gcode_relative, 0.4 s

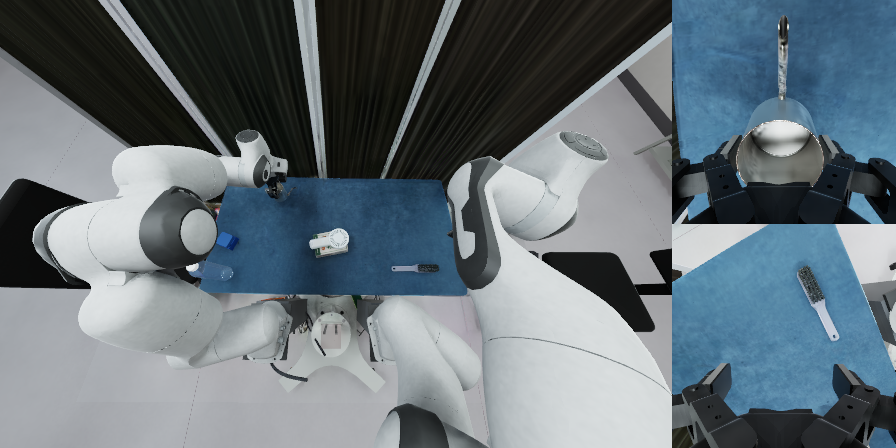R 319 -396 331, -1 1 -100, -89 46 1, 85. L 563 264 99, 0 0 -100, -100 -4 0, 63. Camera 99 -22 884, 35 0 -94, 2 -100 0

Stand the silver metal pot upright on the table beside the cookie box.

T1 G91 G1 X0.0 Y0.0 Z0.0 A0.0 B0.0 C0.0 S85.0
T2 G91 G1 X-0.1 Y-0.1 Z1.2 A0.0 B0.0 C0.0 S22.9
